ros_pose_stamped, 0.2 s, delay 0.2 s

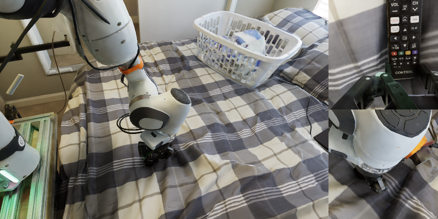R 439 -89 85, -27 3 -96, 91 -31 -27, 42. Camera 334 -479 787, 26 65 -71, 94 -34 3
pose: {position: {x: 0.4392, y: -0.0895, z: 0.0849}, orientation: {x: -0.803, y: -0.580, z: 0.103, w: 0.091}}
gripper: {position: 0.0421}

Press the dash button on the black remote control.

pose: {position: {x: 0.4363, y: -0.1016, z: 0.0837}, orientation: {x: -0.829, y: -0.540, z: 0.099, w: 0.101}}
gripper: {position: 0.0301}
